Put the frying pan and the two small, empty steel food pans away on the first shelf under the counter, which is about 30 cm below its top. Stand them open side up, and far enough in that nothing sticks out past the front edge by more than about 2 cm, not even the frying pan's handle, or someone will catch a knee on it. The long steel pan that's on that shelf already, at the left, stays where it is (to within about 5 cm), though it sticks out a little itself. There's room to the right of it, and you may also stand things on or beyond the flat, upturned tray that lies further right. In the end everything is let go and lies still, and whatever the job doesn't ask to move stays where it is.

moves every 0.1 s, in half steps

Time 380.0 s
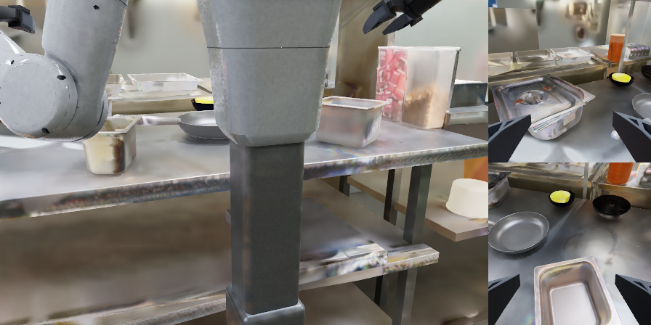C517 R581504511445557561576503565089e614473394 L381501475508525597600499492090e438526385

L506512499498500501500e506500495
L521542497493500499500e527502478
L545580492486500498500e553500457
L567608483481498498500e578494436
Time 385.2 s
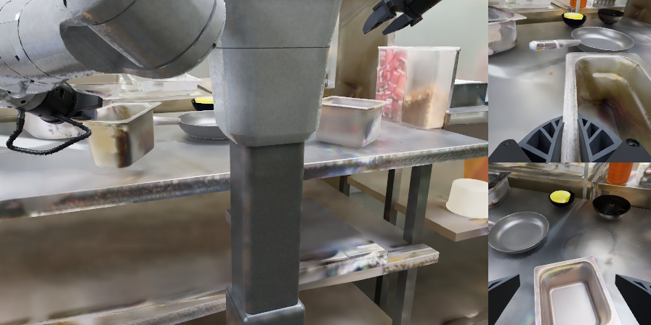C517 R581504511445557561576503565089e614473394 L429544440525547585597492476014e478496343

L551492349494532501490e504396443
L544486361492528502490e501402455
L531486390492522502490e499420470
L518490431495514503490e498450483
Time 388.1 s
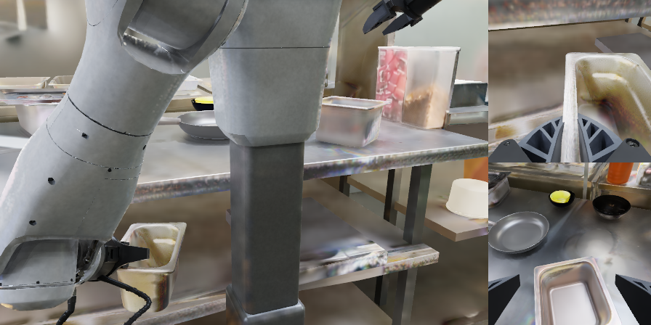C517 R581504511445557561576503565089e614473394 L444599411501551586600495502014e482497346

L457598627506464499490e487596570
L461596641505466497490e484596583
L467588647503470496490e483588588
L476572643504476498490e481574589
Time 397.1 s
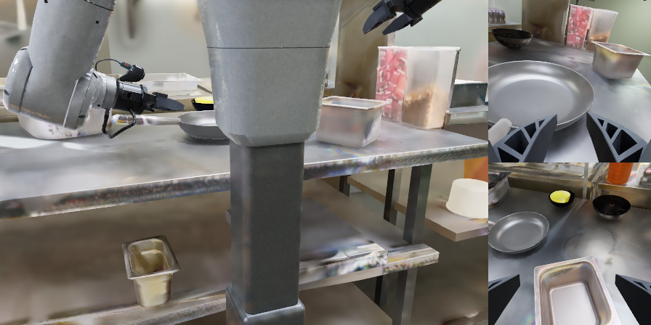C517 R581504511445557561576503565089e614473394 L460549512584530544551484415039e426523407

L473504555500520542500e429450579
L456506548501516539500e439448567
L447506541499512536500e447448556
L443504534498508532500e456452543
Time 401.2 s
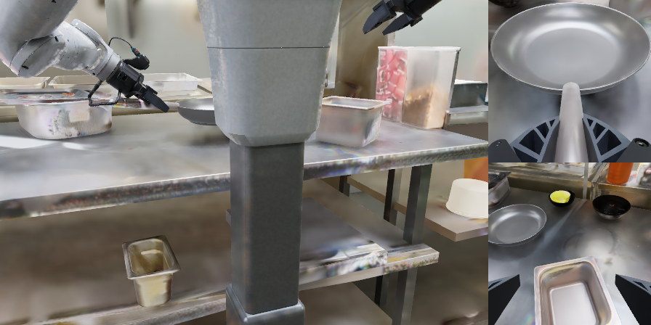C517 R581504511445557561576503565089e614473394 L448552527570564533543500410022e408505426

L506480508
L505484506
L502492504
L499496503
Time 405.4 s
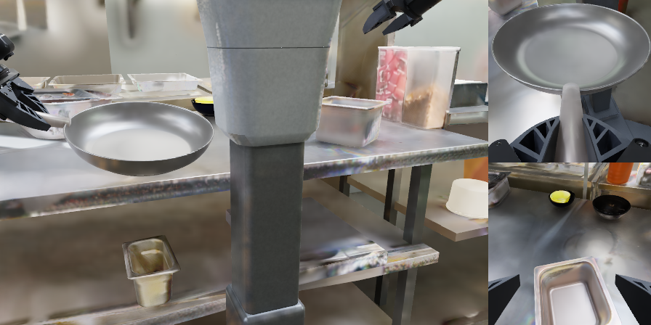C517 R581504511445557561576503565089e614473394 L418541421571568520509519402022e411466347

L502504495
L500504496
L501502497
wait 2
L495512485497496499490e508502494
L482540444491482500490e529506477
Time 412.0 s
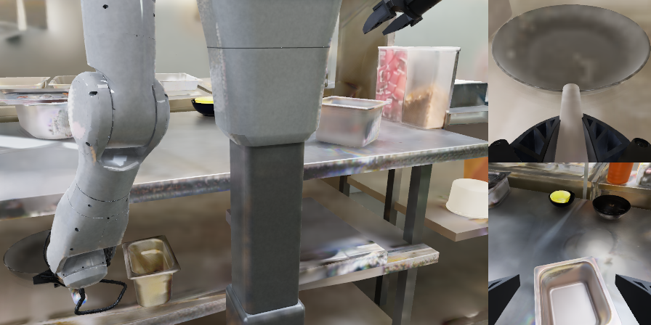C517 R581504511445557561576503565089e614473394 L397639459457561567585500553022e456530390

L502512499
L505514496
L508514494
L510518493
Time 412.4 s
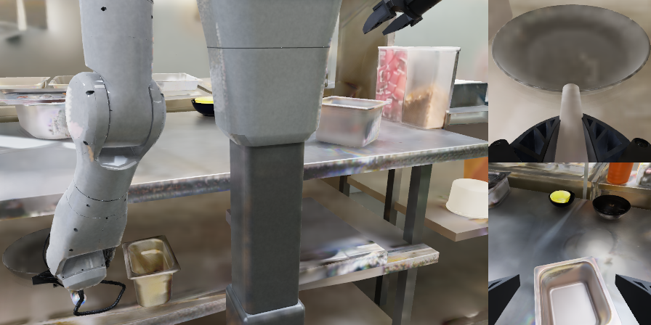C517 R581504511445557561576503565089e614473394 L396639460457559568585501553022e455530392

L509520491494500496490
L500500500500500500490
L500500500
hold
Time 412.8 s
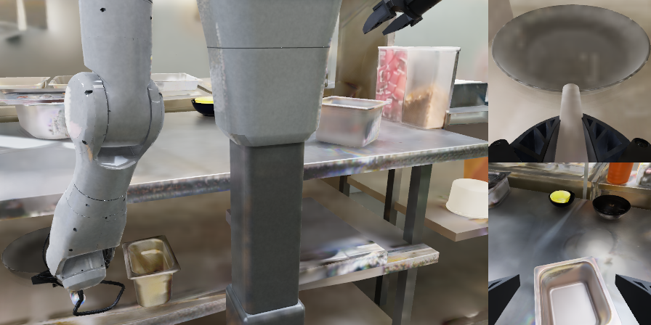C517 R581504511445557561576503565089e614473394 L396639460456559568585501553022e454530392

hold
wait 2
L502502499500500500533
L502502499500500500533
L506508495496500497526
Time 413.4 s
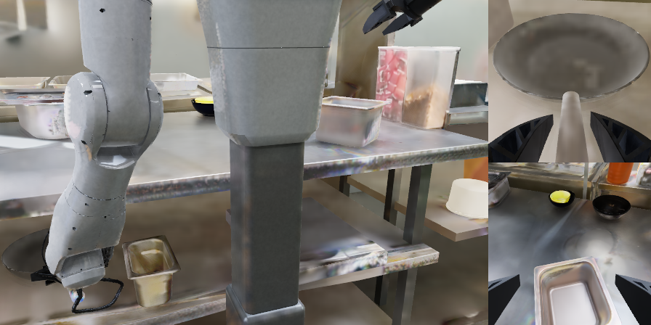C517 R581504511445557561576503565089e614473394 L395638462456557569585501553047e453530393

L510512489496500497507
L509508491
L506506495
L504502498
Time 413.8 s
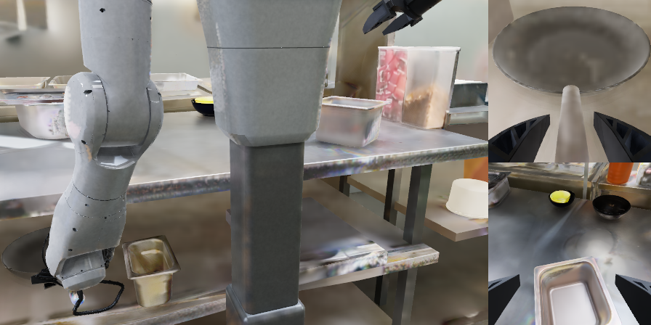C517 R581504511445557561576503565089e614473394 L395639461456558568585501553053e454530393

L516488479
L527472460
L542460431501500502500
L547448417
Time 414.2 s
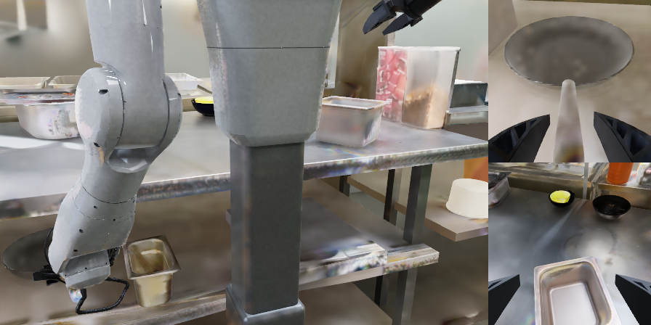C517 R581504511445557561576503565089e614473394 L400633455456557569585501553053e462528382

L552448410503498501500
L550446411
L550446411503500501500
L549444412
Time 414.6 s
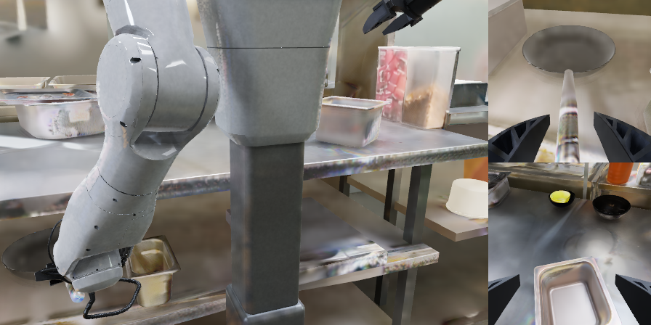C517 R581504511445557561576503565089e614473394 L412620436456555571585500553053e476518365

L548446415501500502500
L546446420
L535460434501498502500
L526470452
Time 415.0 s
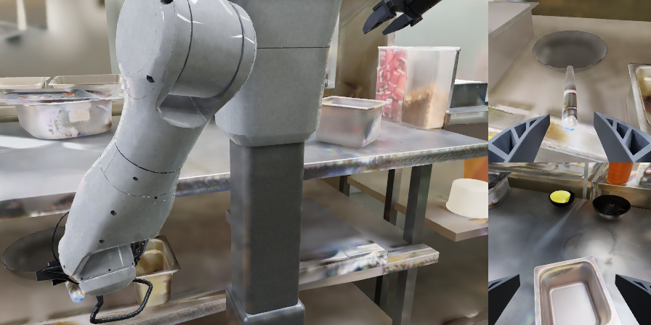C517 R581504511445557561576503565089e614473394 L420611423455554571584501553053e484507356

L513484476e501478479
L503494492e491492486
L498496501
L496496502
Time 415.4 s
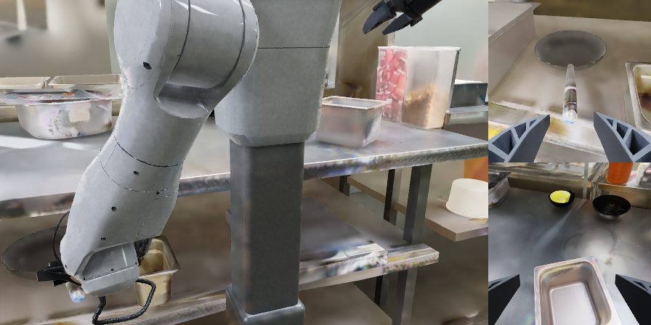C517 R581504511445557561576503565089e614473394 L421610421454554571584501554053e485505353

L496496502
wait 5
R502504508501498502500e503504507
R506518526504496509500e512514525
R510540548505492515500e523524549
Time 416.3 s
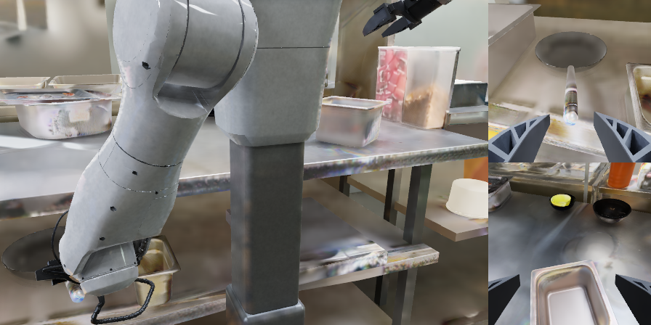C517 R582506514441553561574505567089e616475398 L421609421454554571584501554053e485505353

R512566563504490518500e530530572
R511588570502486514500e531530587
R511606564500484509500e528524595
R513610554498484501500e523516593
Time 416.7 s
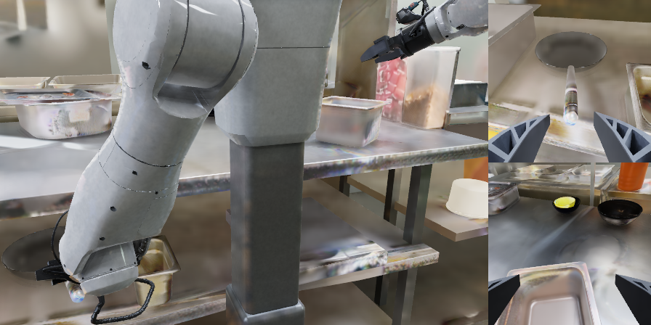C517 R584525528431546556566508575089e621480414 L421609421454554571584501554053e485505353

R516604539497486495500e518508583
R517582527497488493500e512500565
R513552514497492495500e507498541
R505520506e502498517
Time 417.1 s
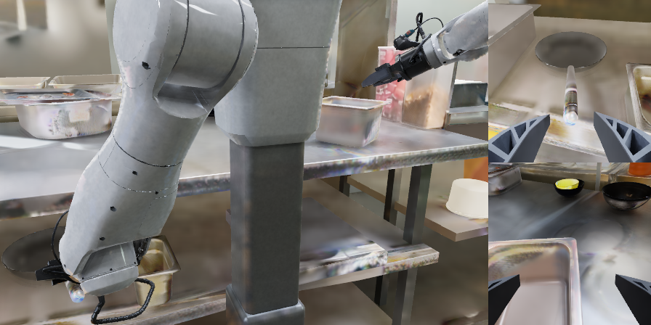C517 R587538532429549551561507579089e624481426 L421609421454554571584501554053e485505353

R500506500
hold
hold
hold
R495508504500500500460
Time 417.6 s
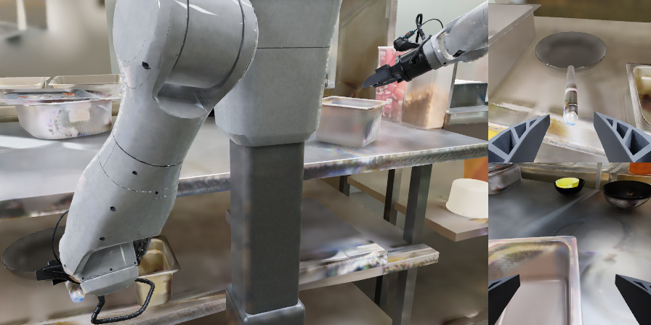C517 R587539532429549550561507579082e624481427 L421609421454554571584501554053e485505353

R493518508500500500460
R491522509500500500467
R491522509499500498486
R491522509499500498495
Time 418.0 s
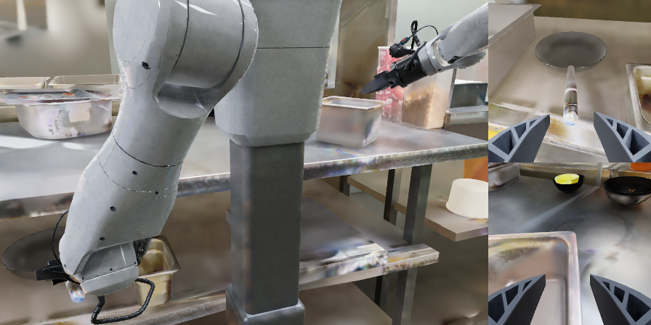C517 R585543534429550550561507579042e624482429 L421609421454554571584501554053e485505353

R491522509
R491522509
R491522509
R494518505
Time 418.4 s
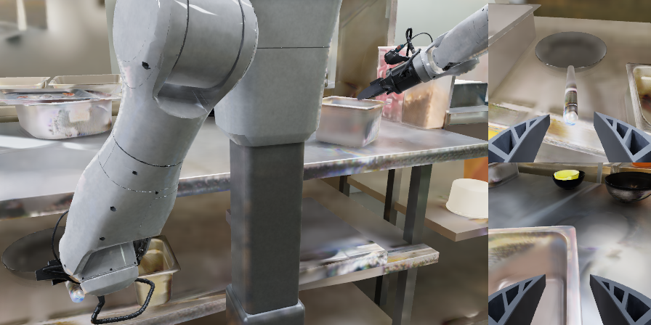C517 R583548536429550550561506579042e624482432 L421609421454554571584501554053e485505353

R495514504
R495512504
R495512504
R497506504500500500460
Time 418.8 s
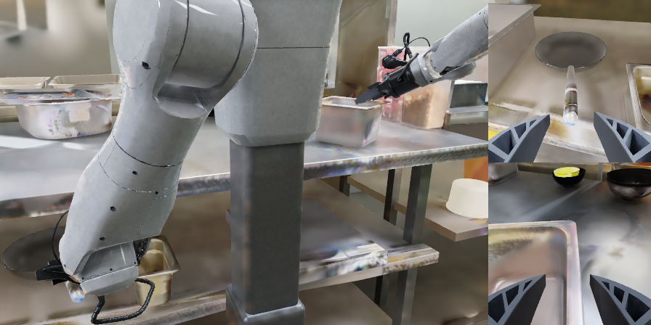C517 R582551536429550550561507579034e623483434 L421609421454554571584501554053e485505353

R499502503500500500460
R501500502501502502475
R500500500500502500488
R500500500500500500488
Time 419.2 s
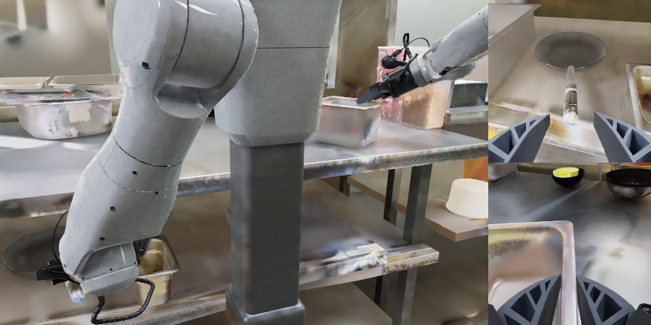C517 R582551536429550550561507579013e623483434 L421609421454554571584501554053e485505353

R500500500500500500488
R500492500
R500484500
R501468502
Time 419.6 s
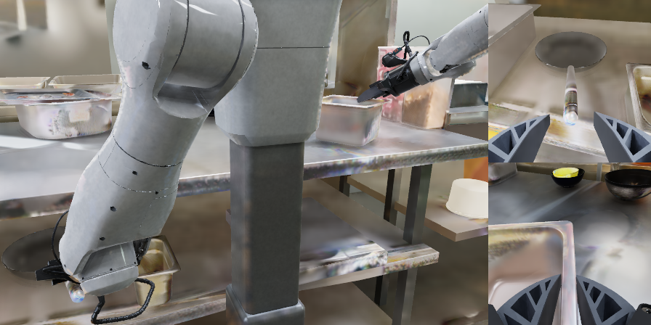C517 R583549536430550550561507579013e624482433 L421609421454554571584501554053e485505353

R498458501
R498454501
R498456501
R498472501
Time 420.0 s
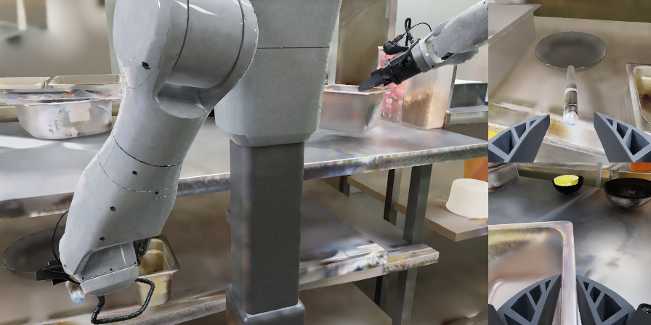C517 R582541536430550550561507579013e624481430 L421609421454554571584501554053e485505353

R498488501
hold
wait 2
R506498488499500503490e498502492
R520502459501498506490e494510465
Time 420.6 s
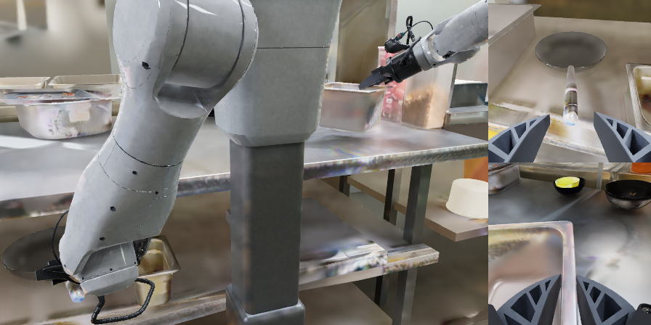C517 R583540534428549550560507579013e623481427 L421609421454554571584501554053e485505353

R540506423502498508490e488516433
R563510386501502506490e477516402
R577510356500502504490e466508383
R581508337498502501490e458500380
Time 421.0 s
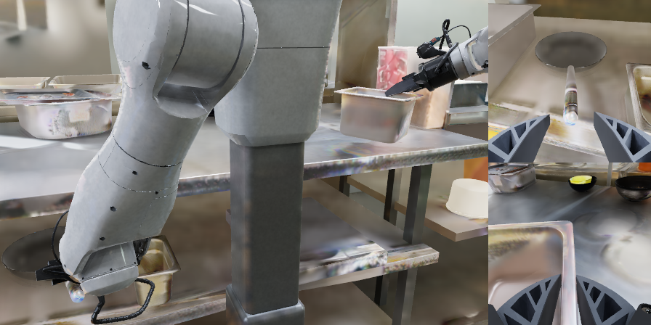C517 R595542508426546548558510581013e618484409 L421609421454554571584501554053e485505353

R580506330496502495490e449490385
R569502338494502492490e447484399
R552498368496504491490e453482421
R531498416497504493490e469486450
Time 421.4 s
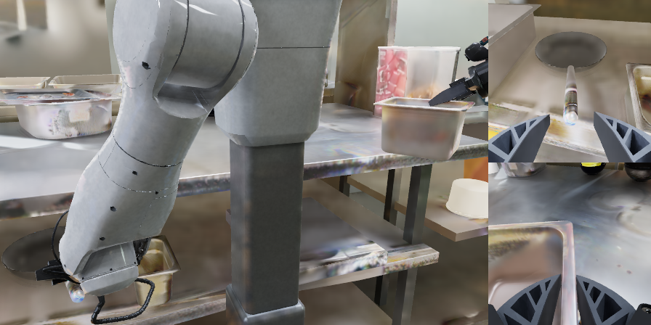C517 R608543478429552547559509580013e609481391 L421609421454554571584501554053e485505353

R511498468e487494482
R500498496
hold
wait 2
R503514492499502498490e493506495
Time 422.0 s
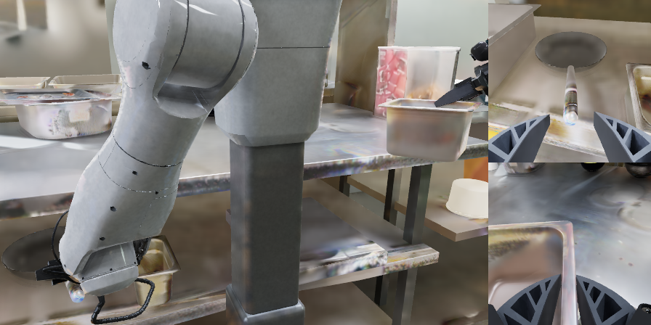C517 R608543476429553547560509580013e608481389 L421609421454554571584501554053e485505353

R506550475499512494490e472518478
R500594453499524489490e442534457
R480628432498528487490e411548445
R450642429500530487490e390556447
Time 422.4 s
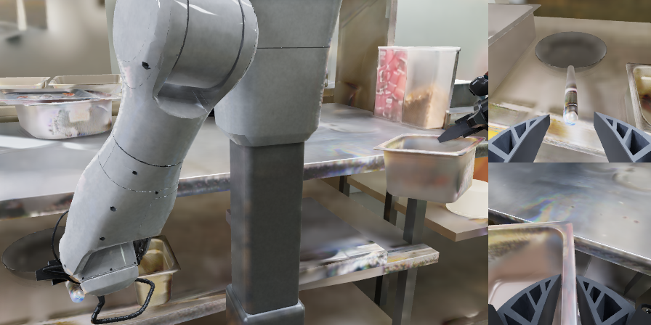C517 R609561467442560555571504571013e597487381 L421609421454554571584501554053e485505353

R419640437502528490490e375554453
R389622454505522496490e373550466
R379596474508518498490e381540479
R391564490509514500490e402528490
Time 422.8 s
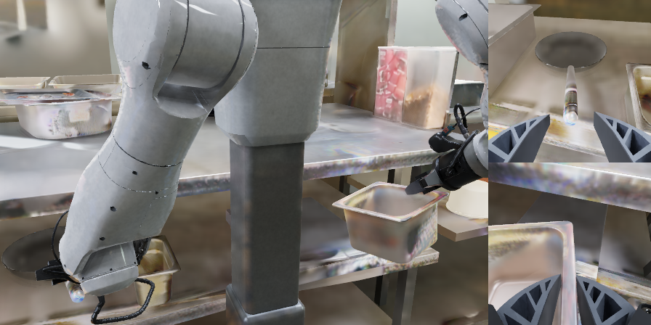C517 R587589456457562566582496557013e571497373 L421609421454554571584501554053e485505353

R427534500505508502490e438516496
R469510504e476506501
R494500505
R498498505
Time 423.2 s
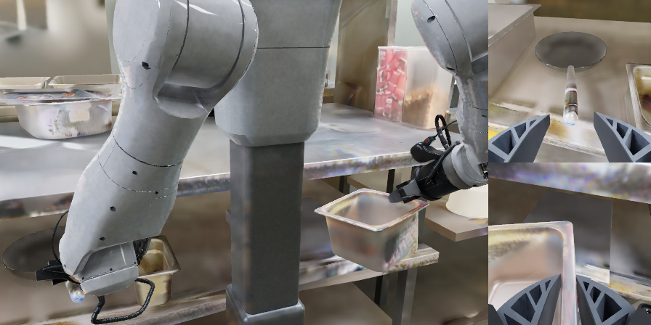C517 R581592456458561568583496555013e564499373 L421609421454554571584501554053e485505353

R497498504
hold
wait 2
R493502508502500504490e504504503
R473510522505502506490e505508506
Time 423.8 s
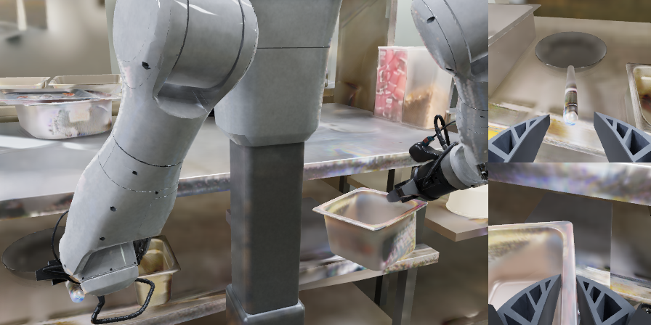C517 R579592457458559569584496554013e565499374 L421609421454554571584501554053e485505353

R447520541510504511490e511516513
R417528553511506519490e513524518
R394534557511508523490e518528524
R378538555509508527490e520532528
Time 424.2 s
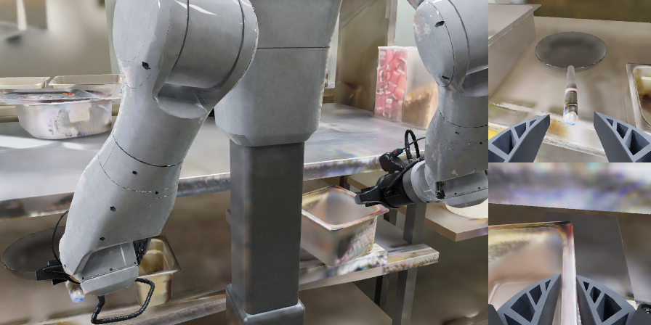C517 R562598468456547576588503548013e567504377 L421609421454554571584501554053e485505353

R366540545507506528490e521534534
R364538530503506525490e522534536
R365540510498506523490e522532536
R371540491493504519490e520530537
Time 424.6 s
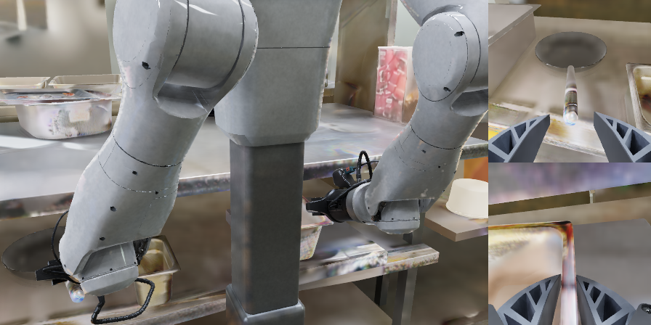C517 R536606474455539580589518542013e571511384 L421609421454554571584501554053e485505353

R386540475490500516490e519526535
R405536464490498511490e518524533
R425534459491498504490e517520532
R442530459492498502490e515516526
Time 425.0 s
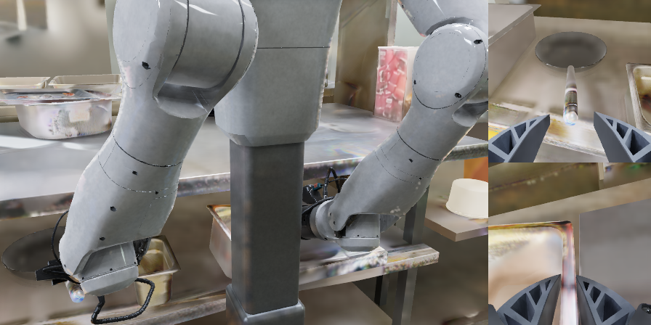C517 R519613468454541578589526539013e574515391 L421609421454554571584501554053e485505353

R461522465492496502490e510512520
R480514476e507506510
R493506490e503502505
hold
